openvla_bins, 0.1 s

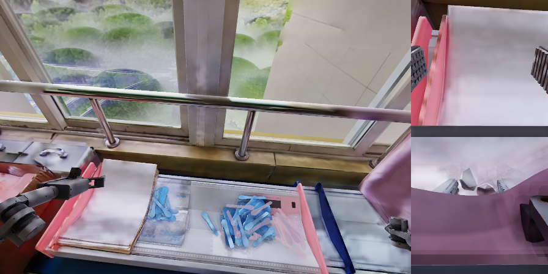R 890 409 878, 72 15 67, -46 -62 63, 32. L -436 157 756, 1 0 100, 100 5 -1, 81. Base. Camera 809, 3 -72 -69

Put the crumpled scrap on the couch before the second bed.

129 130 127 127 126 127 106 128 128 128 128 128 128 255 128 128 128
